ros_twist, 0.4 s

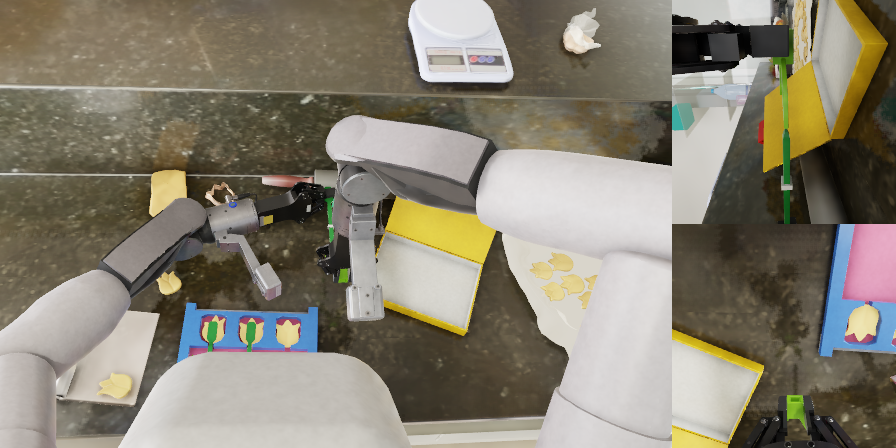R 409 -94 96, 0 -1 -100, -1 100 -1, 14. L 573 -86 86, 31 -95 0, 0 0 -100, 2. Camera -7 11 846, 56 -11 -82, -6 -99 9

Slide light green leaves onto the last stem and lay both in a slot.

right_twist: {linear: {x: 0.035, y: 0.019, z: 0.000}, angular: {x: 0.00, y: 0.00, z: 0.00}}
right_gripper: {position: 0.000}
left_twist: {linear: {x: 0.000, y: 0.000, z: 0.000}, angular: {x: 0.00, y: 0.00, z: 0.00}}
left_gripper: {position: 0.000}
